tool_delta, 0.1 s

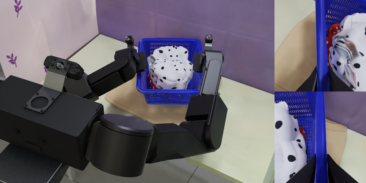R 259 881 1134, -1 75 66, 100 6 -6, 20. L 12 889 1138, 31 76 58, 94 -34 -6, 17. Base. Camera 1027, 0 66 75, 100 0 0

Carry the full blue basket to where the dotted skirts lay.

R499502500499499500480 L501501499500500500483 B500500499
